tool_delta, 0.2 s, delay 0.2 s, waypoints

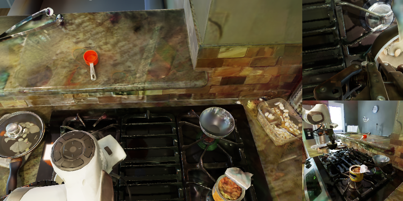R -161 703 254, -10 97 20, -99 -12 9, 5. Camera 873, 0 79 61, 100 1 0

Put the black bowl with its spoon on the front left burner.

R533495534500495497495
